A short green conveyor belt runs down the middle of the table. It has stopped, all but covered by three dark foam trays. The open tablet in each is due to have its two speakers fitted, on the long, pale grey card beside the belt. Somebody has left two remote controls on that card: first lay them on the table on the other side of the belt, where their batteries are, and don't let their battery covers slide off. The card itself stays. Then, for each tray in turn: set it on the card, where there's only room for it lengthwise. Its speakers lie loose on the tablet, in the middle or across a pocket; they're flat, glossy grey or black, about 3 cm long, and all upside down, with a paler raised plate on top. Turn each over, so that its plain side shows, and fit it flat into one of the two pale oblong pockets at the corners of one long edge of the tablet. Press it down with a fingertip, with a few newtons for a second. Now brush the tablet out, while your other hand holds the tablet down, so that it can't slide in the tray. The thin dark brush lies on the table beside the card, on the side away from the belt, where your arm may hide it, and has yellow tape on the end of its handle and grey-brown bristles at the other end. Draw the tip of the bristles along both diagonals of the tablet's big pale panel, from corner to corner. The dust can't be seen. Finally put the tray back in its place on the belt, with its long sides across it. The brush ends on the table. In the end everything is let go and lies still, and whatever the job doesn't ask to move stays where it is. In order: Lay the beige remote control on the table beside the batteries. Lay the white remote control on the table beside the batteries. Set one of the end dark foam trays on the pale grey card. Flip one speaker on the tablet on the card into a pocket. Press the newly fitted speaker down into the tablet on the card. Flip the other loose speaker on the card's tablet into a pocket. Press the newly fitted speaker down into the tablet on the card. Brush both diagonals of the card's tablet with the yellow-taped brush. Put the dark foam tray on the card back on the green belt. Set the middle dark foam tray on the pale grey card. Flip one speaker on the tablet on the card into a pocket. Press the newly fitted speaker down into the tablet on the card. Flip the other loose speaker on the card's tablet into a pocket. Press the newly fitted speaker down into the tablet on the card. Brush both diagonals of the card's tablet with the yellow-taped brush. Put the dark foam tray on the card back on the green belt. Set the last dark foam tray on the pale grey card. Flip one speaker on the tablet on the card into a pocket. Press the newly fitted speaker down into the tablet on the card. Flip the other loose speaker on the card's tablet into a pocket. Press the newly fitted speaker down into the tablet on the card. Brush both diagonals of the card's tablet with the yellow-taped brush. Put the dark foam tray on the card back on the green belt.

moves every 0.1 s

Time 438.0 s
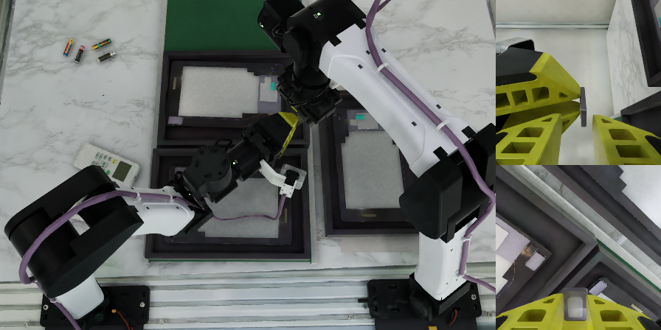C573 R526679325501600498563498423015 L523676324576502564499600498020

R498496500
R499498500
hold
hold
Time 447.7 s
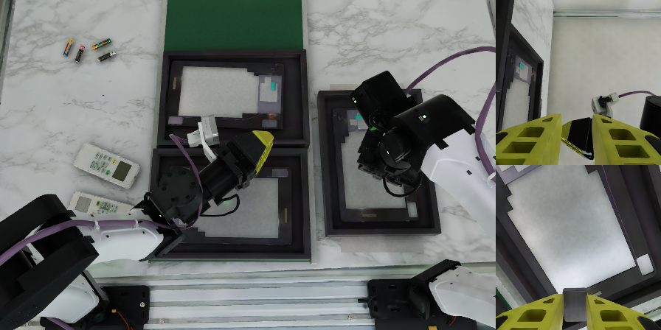C573 R563688300510599514592497460015 L512675314577504564503400503020

R555516473519464488500 L494497496
R553516474518465488500 L494497496
R539521486514472489500 L494497496
R526527495510477490500 L494497496
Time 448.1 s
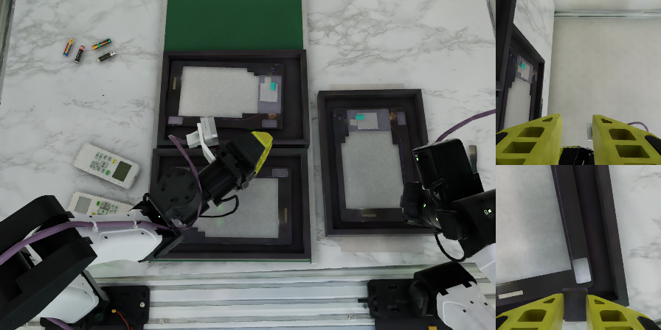C573 R579695288510595531599494485015 L512675314577504564503400503020

R511527506507484492500 L496496497
R505525511506489495500 L498496499
R501513515507494497500 L499499500
R501504517508496498500
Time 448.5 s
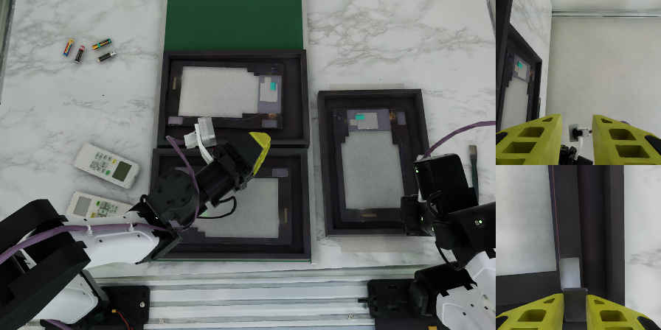C573 R580703287512595530599489496015 L511674313577503564502400502020

R500500515508498499500
R501500512507499499500
R502501510506499499500
R502501509506499499500
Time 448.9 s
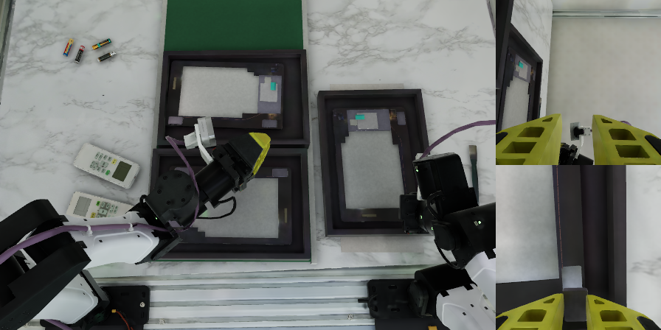C573 R580703288511594533599490497015 L511674313577504564503400503020

R502500509505500499500
R501498507504500499500
R501498505
R501500502
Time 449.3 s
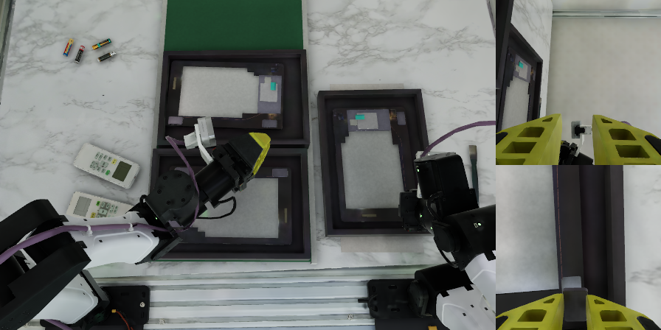C573 R580703290511592537599489497015 L511674313577504564503400503020

hold
hold
hold
hold
R501504500501501499509
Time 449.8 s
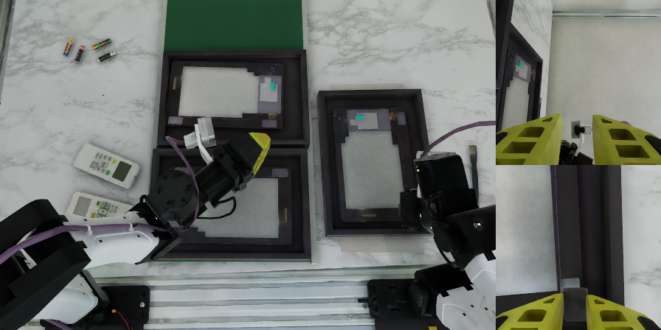C573 R581703291512592537599489496015 L511674313577504564503400503020

R501508501503501498500
R502508502503502498500
R500507503504502499500
R499505505505503500500
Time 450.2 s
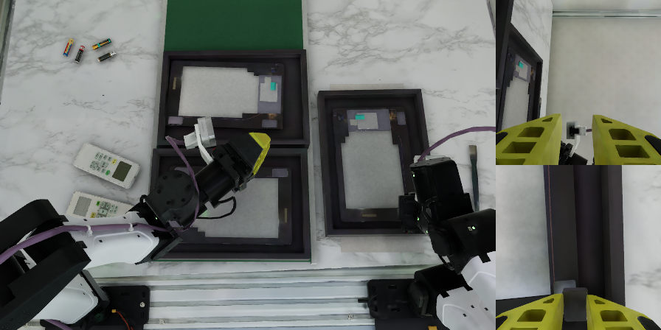C573 R582706290515592538599486497016 L511674313577504564503400503020

R499505505504503500500
R499505504504503501500
R499504504503503501500
R498504503502502501500
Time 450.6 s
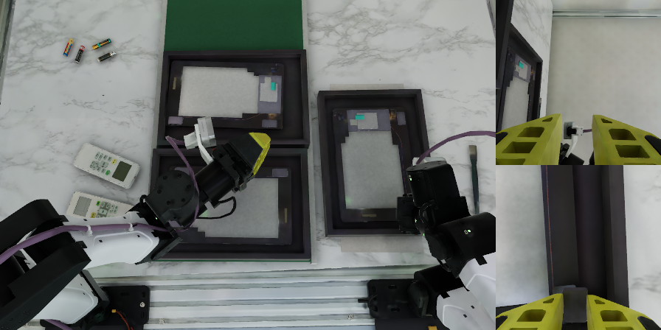C573 R582708291516590540599485496016 L511674313577504564503400503020

R498503502
R498501503502502502500
R498501503502502502500
R498501502502502502500
R498501502502502502500
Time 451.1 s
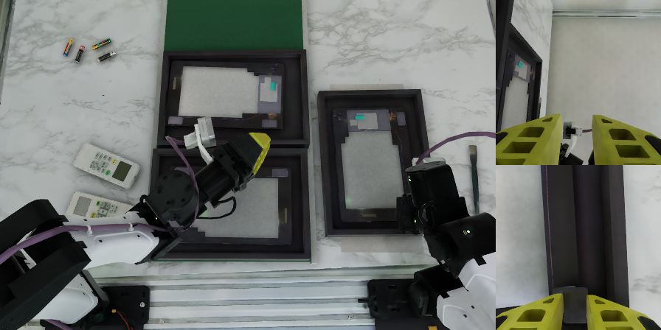C573 R582708291516590540599485495016 L511674313577504564502400503020

R498501502
R498501501
R498500501
R498500500
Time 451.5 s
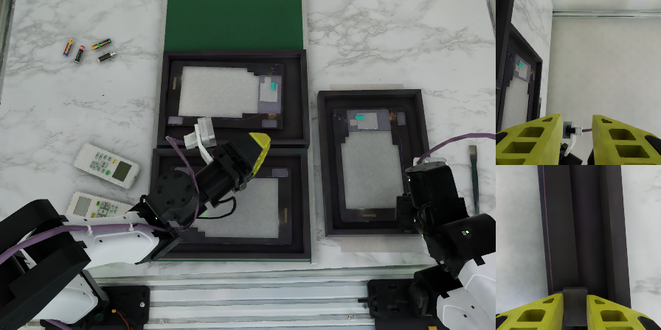C573 R582708291516590541599486493016 L511674313577504564502400503020

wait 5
R499501499
R499503498
R499503498
R499503498
R500502498
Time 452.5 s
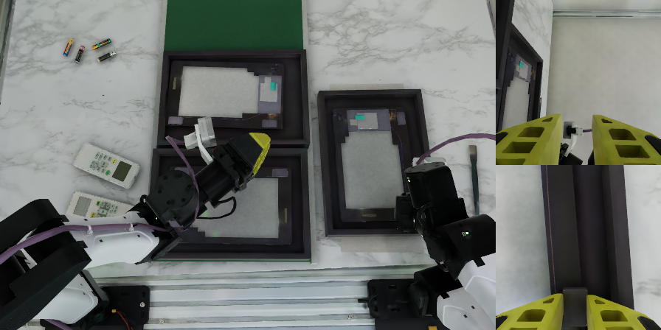C573 R581708291515589542599486493016 L511674313577504564503400503020

R500502499
R500502498
R500502498
R500502499
R500502498
R500502499
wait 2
R498501498
R497500497
R495500496
R496500495
R498500493
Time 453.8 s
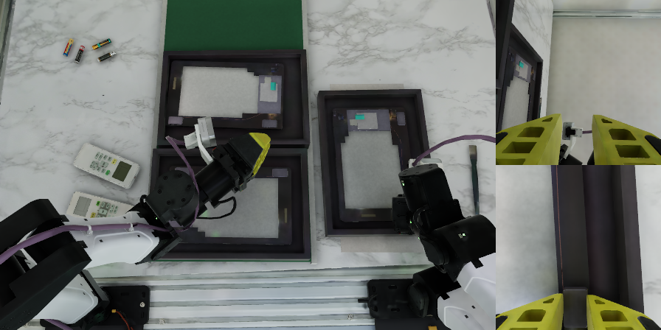C573 R580709291514589543599487495016 L511674313577504564503400503020

R500501491
R501501490497501499500
R502501489497501499500
R503501490496501499500
